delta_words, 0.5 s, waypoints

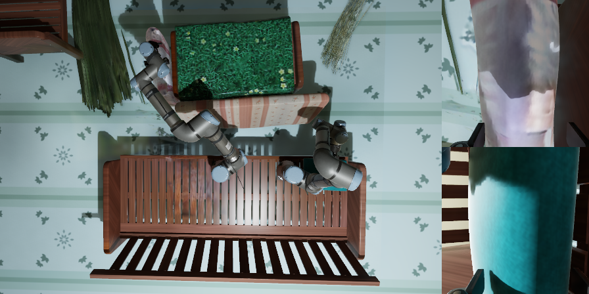R 707 1847 -163, -1 45 -89, 0 89 45, 87. L -466 1667 487, -5 100 -1, 99 5 16, 84. Camera 1898, -4 100 -2, 100 4 0

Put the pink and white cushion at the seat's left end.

R left 1 up 12 away 25 tipaway 0 open 1 L left 2 down 25 near 1 tipaway 0 open 1
